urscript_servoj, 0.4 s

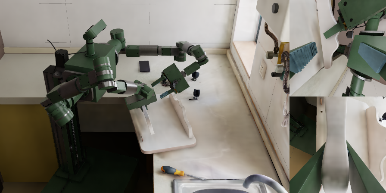R joints 36 81 -33 -110 135 27 -55, 301 -23 127, -4 53 -85, 84 47 26, 18. L joints -5 84 -13 -65 -148 98 -12, 362 31 220, -73 -44 -52, -45 -27 85, 86. Camera 775 -1443 1226, -26 78 -56, 95 31 0
servoj([0.6221, 1.4083, -0.5705, -1.9114, 2.3593, 0.4703, -0.9519]) # right
rq_move(201) # right
servoj([-0.0878, 1.4602, -0.2321, -1.1390, -2.5821, 1.7025, -0.2181]) # left
rq_move(0) # left

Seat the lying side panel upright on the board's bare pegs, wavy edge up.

servoj([0.5310, 1.4602, -0.6030, -1.8468, 2.6003, 0.6230, -1.0883]) # right
rq_move(255) # right
